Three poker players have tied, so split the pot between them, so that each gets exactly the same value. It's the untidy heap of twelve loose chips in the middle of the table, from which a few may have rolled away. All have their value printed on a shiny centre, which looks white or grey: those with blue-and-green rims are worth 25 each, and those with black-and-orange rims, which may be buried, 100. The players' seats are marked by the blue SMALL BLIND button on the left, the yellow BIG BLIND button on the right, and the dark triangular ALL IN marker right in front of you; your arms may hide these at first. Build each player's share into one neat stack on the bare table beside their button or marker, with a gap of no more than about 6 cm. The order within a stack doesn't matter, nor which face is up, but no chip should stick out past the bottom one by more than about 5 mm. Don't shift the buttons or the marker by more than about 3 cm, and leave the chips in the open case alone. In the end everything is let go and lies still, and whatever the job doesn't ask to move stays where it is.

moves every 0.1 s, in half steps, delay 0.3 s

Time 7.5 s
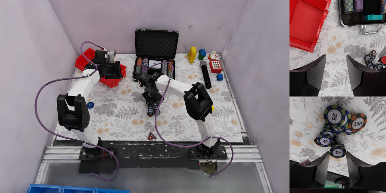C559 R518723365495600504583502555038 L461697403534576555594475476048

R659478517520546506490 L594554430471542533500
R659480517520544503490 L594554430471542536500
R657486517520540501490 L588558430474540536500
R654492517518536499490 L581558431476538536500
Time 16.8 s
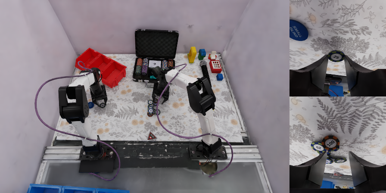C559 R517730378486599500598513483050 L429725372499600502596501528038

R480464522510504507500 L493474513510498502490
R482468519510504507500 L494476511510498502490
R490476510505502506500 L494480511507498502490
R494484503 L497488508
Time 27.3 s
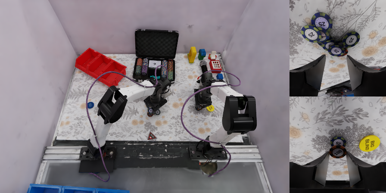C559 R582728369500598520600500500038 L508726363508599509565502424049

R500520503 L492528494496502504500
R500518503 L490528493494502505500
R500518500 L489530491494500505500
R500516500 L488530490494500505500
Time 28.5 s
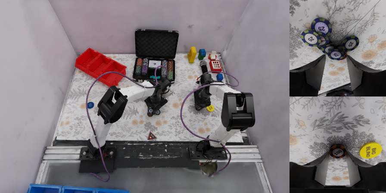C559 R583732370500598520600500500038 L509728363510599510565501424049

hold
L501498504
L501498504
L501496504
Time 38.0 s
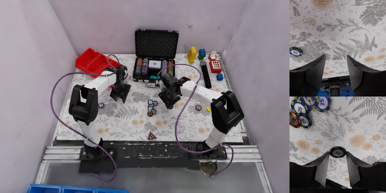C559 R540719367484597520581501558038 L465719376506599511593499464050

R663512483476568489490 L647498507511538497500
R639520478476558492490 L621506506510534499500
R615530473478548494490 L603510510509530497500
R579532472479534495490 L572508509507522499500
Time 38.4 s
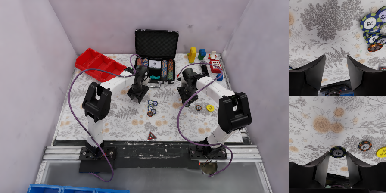C559 R563719370493598517596502529038 L487721376510599513584499446050

R553530472480526497490 L552504511507516499500
R529522473485516495490 L535492511509510497500
R516516474487512495490 L525484512509506497500
R512510475489508497490 L519482512509504497500
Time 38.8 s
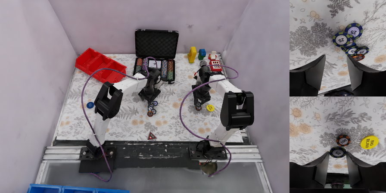C559 R580722371497599512600502505038 L502726376511599511575499434050

R511510476489508497490 L519480512507504496500
R511510476489508497490 L518482510507504496500
R511510476489508497490 L517484509507504496500
R511510476490508495490 L515486507506502497500
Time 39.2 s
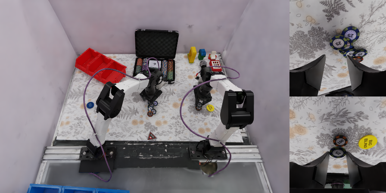C559 R581722371498599512600502504038 L503726376512599512574499433050

R509508478492506497490 L510490505
R505504485494504497490 L507494504
R502500493
hold
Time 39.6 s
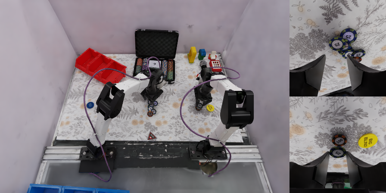C559 R582723369499600508600501501038 L505724377514598514573499432050

hold
hold
hold
R500508506 L503508503
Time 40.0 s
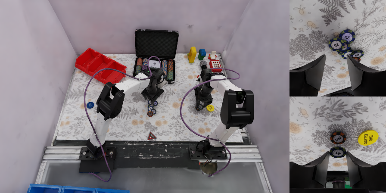C559 R582724367500600507600500499038 L505724377514598514573500432050

R498518510 L505516506500500497500
R500526514 L508522509
R500532517 L511526512
R499530523 L508528509
R499526523507498499490 L507526507
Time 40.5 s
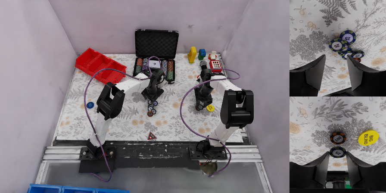C559 R582725367500600505600500499038 L506725378514598515573500432050

R499520523508498500490 L505518506
R499518520507498499490 L505512506
R499514520506498500490 L504510504
R499512520506498500490 L503510503
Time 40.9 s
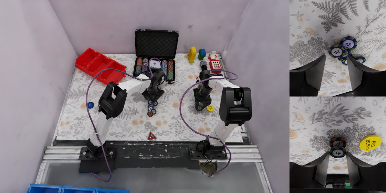C559 R583729368500600505600500499038 L507729379514598514573500432050

R498510518 L503510503
R498508518506498500490 L501510501
R498506516506498500490 L501508501
R498504516506498500490 L501504501
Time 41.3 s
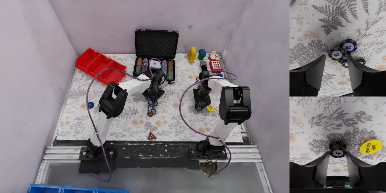C559 R583731369500600505600500499038 L507730379514598515573500432050

R500502514506498500490
R498502513506498500490
R498502513
R498502513
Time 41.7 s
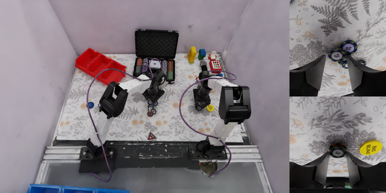C559 R583731369500600505600500499038 L507730379514598515573500432050

R498502507
R498502504
hold
hold
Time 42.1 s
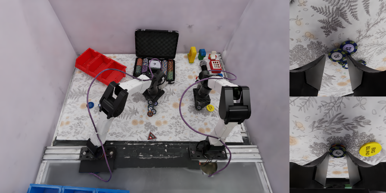C559 R583731371500600507600500499038 L507730380514598515573500432050

hold
hold
R500500497500500500514 L501500499499500499477
R500500497500500500513 L501500499499500499477
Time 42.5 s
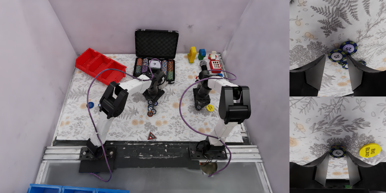C559 R583731371500600508600500499038 L507731380514598515573500432050

R499500499500500500511 L501500499499500499483
L500500500499500499489
R501480501 L500482500500500500489
R501460501 L500466500500500500489
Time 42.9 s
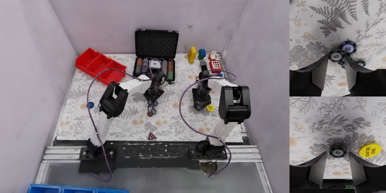C559 R583732371500600507600500499050 L508731379515598514573499432038

R492440500 L499448499
R482418501503496500500 L493438493
R456414503509494497500 L476442487496496504490
R436420497510490496500 L462448483496494504490
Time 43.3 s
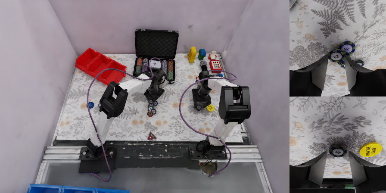C559 R583731369500600505600500499050 L509727381517597516573499431038

R407442486510490496500 L430462481496484504490
R392460481510490496500 L403462482497476503490
R380470481513492496500 L363464481499462501490
R376476482514492495500 L346464486503454500490
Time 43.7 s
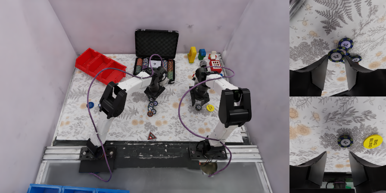C559 R574722369501600508600498508050 L508724380515598514573499432038

R376478482516494496500 L336470490506448497490
R376478488518494496500 L335474491507446499490
R373478496520496498500 L335480491507446499490
R370480502520496498500 L335484488506446500490
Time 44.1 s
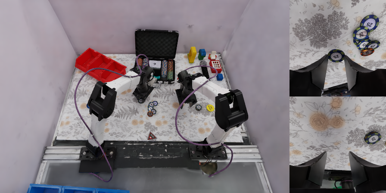C559 R554721364503599511598495521050 L485721377510599513585498447038

R370486502517496498500 L335488486507446502490
R371488498517496498500 L335490483506448503490
R376494497517496498500 L341498480504450504490
R383500495517496498500 L345506482504454504490
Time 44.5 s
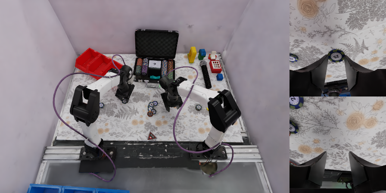C559 R533720360503598518595492530050 L459719376507598516596498472038

R402510496514498498500 L369516481501462504490
R419518499514500498500 L387522480501470504490
R443514507513502499500 L424518484501482504490
R456508514513504502500 L448516486503488503490
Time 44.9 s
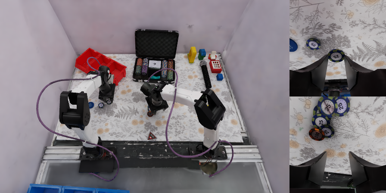C559 R513723357502597524592489538050 L435721375502598518600498499038

R470496520513506505500 L472510488503494503490
R477488522511506506500 L485506487
R481484521508506506500 L492504486
R482484519508506506500 L493502484
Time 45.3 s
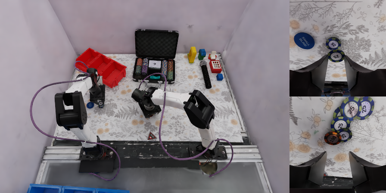C559 R507728355504597525590485540050 L426723375500598519600498508038

R481484518508504506500 L492502483
R483484516508504506500 L493502481
R485486514507504504500 L493498484
R493492510 L495494491
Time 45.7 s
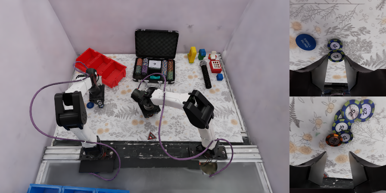C559 R507727356504596527591486539050 L425724375500598519600498508038

R497498506 L496492498
L496498498
L497502497
L497504497
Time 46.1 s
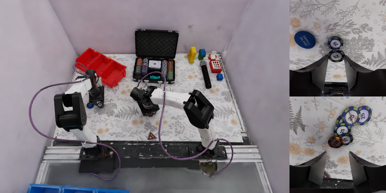C559 R505725357502596530592486537050 L425723373500598520600498508038

L499504499
L500502497
hold
hold
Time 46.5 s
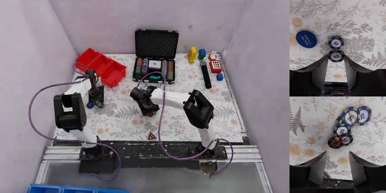C559 R505726358503596530592486537050 L425723373499598520600499508038

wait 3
R499508501 L500510503
R498516504496500498500 L501518507496500501490
R497522506 L501526510
R497526508 L501532516
R498522507 L501530518
R498518507 L502526523
R498514507 L502520520
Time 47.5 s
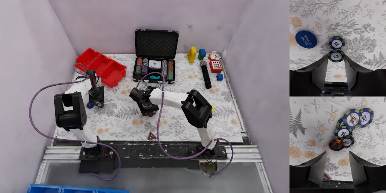C559 R504729358504596529592485537050 L424725373499599517600500509038

R498512507 L502520517
R500512506 L504518516
R501510504 L504518513
R503508503 L504516510
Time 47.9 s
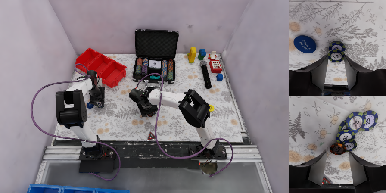C559 R503731359504596529592485537050 L424728374498598518600500509038

R503504503 L504514510
R504502504 L504512507
R506502503 L504512507
R506502503 L504510507
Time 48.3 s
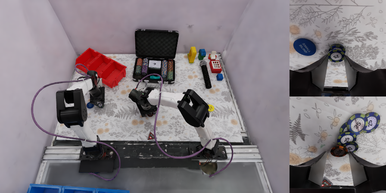C559 R503732359504596529592485537050 L424729375498598518600500509038

R504502502 L504510507
R504504499 L503508506
R502502496 L501506504
R500502494
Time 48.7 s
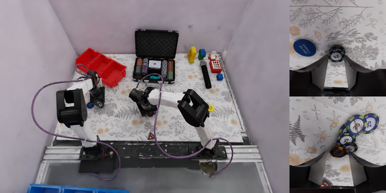C559 R503732360504596529592486536050 L424730375498598518600500509038

R502502496
R502502496
hold
hold
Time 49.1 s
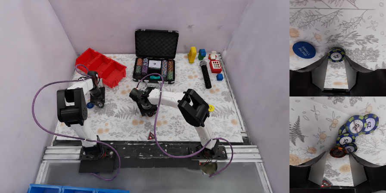C559 R503732360503596528592486537050 L424730376498598518600500509038

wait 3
R501502499499500499477 L501500499500500500514
R501502499499500499477 L501500499500500500512
R501502499499500499484 L501500499500500500511
R501502499499502499489
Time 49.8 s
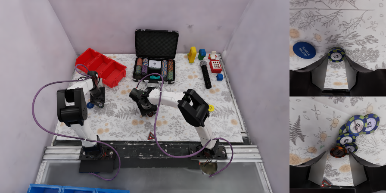C559 R503732360503596528592486537043 L424730376498598518600500509039

R501482499499502499489 L501480501
R501462499499502499489 L501462501
R501440499 L501444501
R499422501 L501424504
R504424496499496501490 L501420507
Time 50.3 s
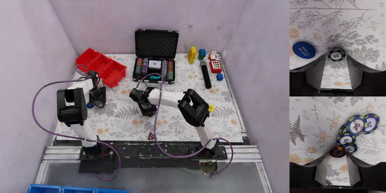C559 R504731359504596527592486537038 L424730375498598517600500509050

R510428488499490501490 L501424504
R523442470497472503490 L511442497
R528448460494456505490 L524458494501498501500
R540458440493436507490 L555468489501492499500
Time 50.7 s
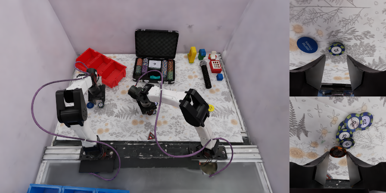C559 R503726359505596526591485538038 L424724376498599517600500509050

R542468428490420507490 L581470489504488499500
R542478422487408507490 L616470483506482497500
R536480419487400507490 L638474474504474496500
R535482420487396507490 L652480466502468496500
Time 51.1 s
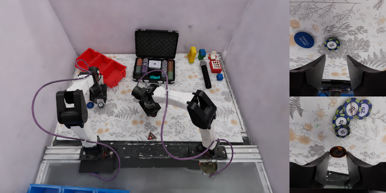C559 R511721352501598521580487558038 L431722375498599516600500509050

R538484418487394504490 L655486460499464496500
R538490420489398503490 L654486462499460496500
R540498423489400500490 L654486470500458497500
R537508432490414498490 L656486479500456497500
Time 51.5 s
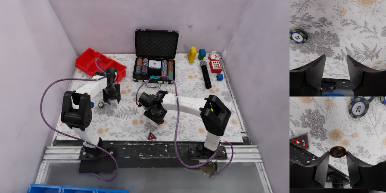C559 R518721341494599511551493586038 L452720372499598518599499513050

R534516443490426498490 L656490482500456497500
R524514458494446500490 L648498479500458497500
R515512469496460501490 L639506478500458497500
R503502483497476506490 L615516482500462500500
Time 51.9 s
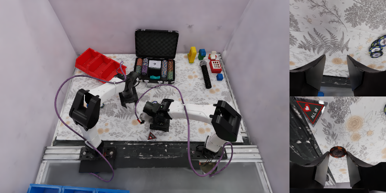C559 R525722329494600502503498600038 L482720366498599517596497527050

R496496490498486507490 L598522487501466501500
R496494493500492508490 L564520495501474501500
R495492491500494508490 L541514500501480501500
R497492491498496507490 L517502506501486501500
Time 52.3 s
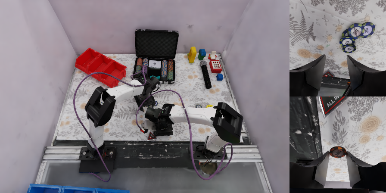C559 R528724326496600499488501599038 L504724362498599517592495540050

R497492491498496507490 L508492512504490502500
R499494493 L504488510504494502500
R500498494 L501488507
L501488507
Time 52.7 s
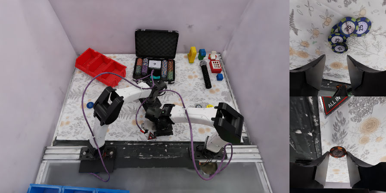C559 R527724326494600499487501599038 L508727361496599516588496547050

L501488507
L501488504
L497494500
L494500497
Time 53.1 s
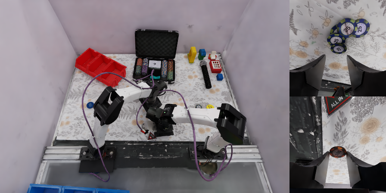C559 R527723325493600498486501599038 L509726362496598517588495548050

L494502497
hold
hold
hold
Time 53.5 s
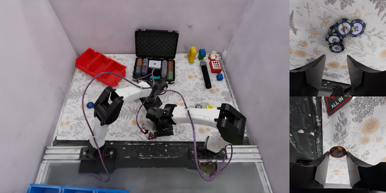C559 R527723325492600498486501599038 L509725362495598518588496548050

hold
R491512503 L498494513500506500500
R482524504 L494488522500512503500
R474534505501502501490 L491484537501520504500
R470542506 L485484548501528504500
R476536506 L474496554503530506500
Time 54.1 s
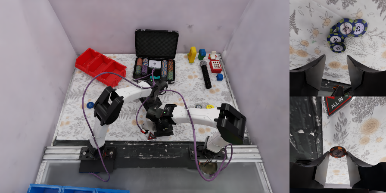C559 R526724325492600498486501599038 L509725362495598517588496547050

R480532508 L470506556503532509500
R487526507 L475514546501528507500
R491524505 L483514538503526506500
R494520505 L488508525503518503500
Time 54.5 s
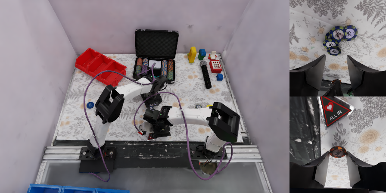C559 R523729326492600498484500599038 L508723369496598519593497536050

R496518504 L494500520504512499500
R497516503 L499496520504506496500
R499514501 L499496520504504496500
R501512501 L499496520504502496500
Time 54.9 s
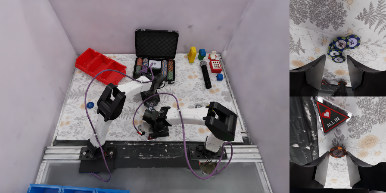C559 R522731326491600499484500599038 L506726371494598518596501528050

R501510501 L501496518504502496500
R503508500 L501496516
R503508500 L503496511
R503508500 L503496506
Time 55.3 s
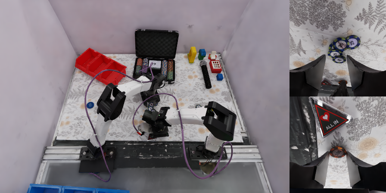C559 R521732326490600499484500599038 L505726372494598519596501526050

R503508500 L503496503
R501504501 L503496500
hold
hold
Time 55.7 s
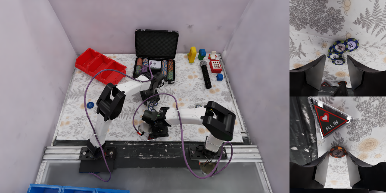C559 R522733326491600498485500599038 L505726374495598520597499526050

hold
hold
L500500500500512500500
L501502501500522500500
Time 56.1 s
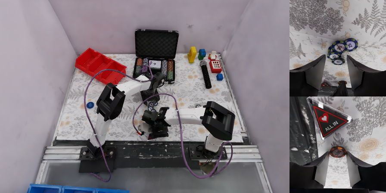C559 R521733326491600498486500599038 L506726374496598520597499526050

L503506503501538501500
L505512506501548501500
L508518506500550500500
L508526503499548501500
